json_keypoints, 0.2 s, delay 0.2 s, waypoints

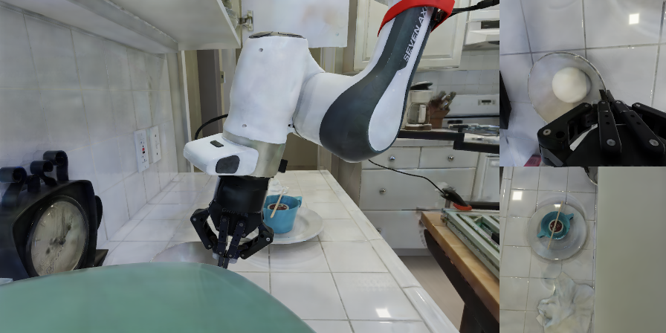R 569 200 56, 26 1 -97, -96 -9 -26, 4. Camera 436 578 322, 21 -94 -25, -98 -21 -3
{"arm": {"points": [537.8, 199.0, 171.8, 580.3, 201.2, 59.0, 557.4, 198.9, 52.8]}}

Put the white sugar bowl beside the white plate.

{"arm": {"points": [537.7, 199.6, 183.4, 577.1, 200.9, 69.6, 557.8, 199.1, 64.7]}}
